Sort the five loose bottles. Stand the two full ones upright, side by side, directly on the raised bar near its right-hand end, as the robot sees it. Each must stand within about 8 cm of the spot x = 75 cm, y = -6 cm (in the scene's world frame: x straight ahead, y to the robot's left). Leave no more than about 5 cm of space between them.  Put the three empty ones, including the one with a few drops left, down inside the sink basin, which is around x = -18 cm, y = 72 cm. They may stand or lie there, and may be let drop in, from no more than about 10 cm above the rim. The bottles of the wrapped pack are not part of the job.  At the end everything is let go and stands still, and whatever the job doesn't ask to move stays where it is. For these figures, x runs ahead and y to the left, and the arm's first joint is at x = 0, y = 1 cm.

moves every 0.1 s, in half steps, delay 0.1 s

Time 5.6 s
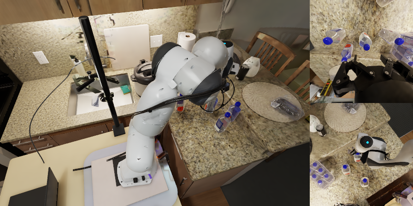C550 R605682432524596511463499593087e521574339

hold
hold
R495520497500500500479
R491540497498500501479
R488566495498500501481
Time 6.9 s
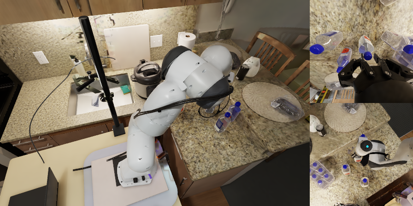C550 R603697432524597511462499593041e528578340

R498500494
R498500492
R496500493
R496498493
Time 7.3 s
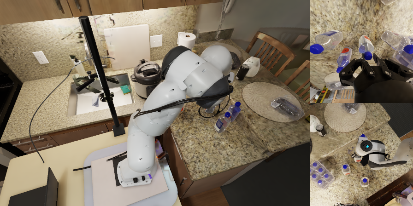C550 R603697432524596511462499593038e528578340

R496496493
R496496493
R496496495
R497498497500502500462
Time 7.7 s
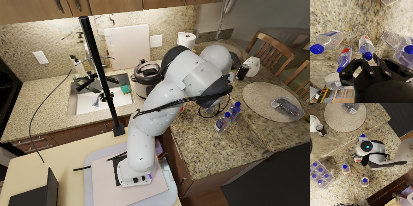C550 R603697431525596511462499593038e528578340

R498500499500502500462
R498500501501502502465
R498502501501500502469
R498502501501500502469
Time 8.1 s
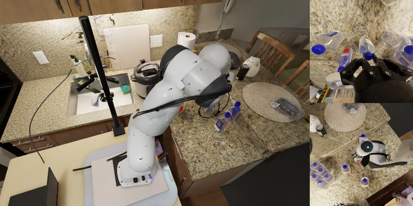C550 R603697431525596510463500593031e527578340

R499502502500500500469
R499502502
R499502502
R499502502
R500502500
R500502500
R500502500
R500502500
R500502500
R500484500
R500466500
R501424498
R503384497
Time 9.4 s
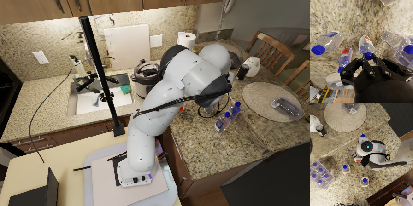C550 R603696431524596511464499593031e526577340

R514330485
R525292474496496495490
R539274457494496495490
R546272444494498495490
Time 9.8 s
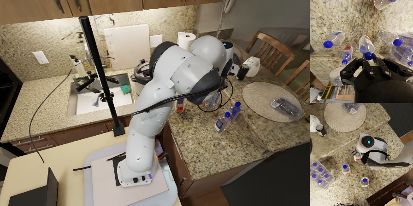C550 R603679430523597512465497594031e517572338

R560292421496498495490
R572312405
R595354384498498499490
R613384368
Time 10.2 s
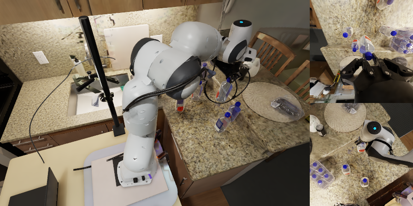C550 R611652419525596510467499594031e505567336

R628428363500498500490
R638458362
R644488369502498501490
R648508374
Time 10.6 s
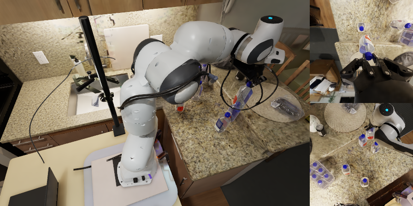C550 R627643397526596507470501595031e506567333

R652526381
R659536381502496501490
R662544385
R666548385
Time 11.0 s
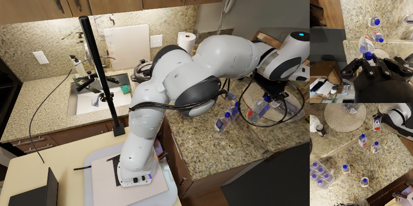C550 R645650377524597506472501596031e519572327

R656548399505496496490
R644546409505496496490
R620538428503496495490
R602532444503496495490
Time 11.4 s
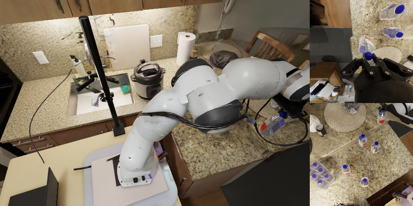C550 R662662361523597507473500596031e533580321

R578520462503494495490
R563512475502494493490
R549502483500494494490
R538506487499494496490
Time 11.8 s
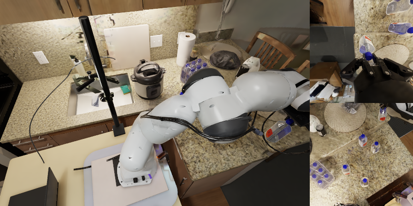C550 R670667356524597508473499596031e540586318

R530504489499494496490
R528504489499494496490
R526504488
R526504488
R526504488
R526504488
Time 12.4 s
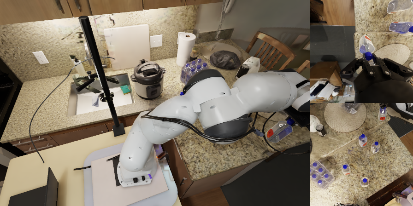C550 R671667356524597508473499596031e541587318

R524504489
R520504492
R513504494
R503504497
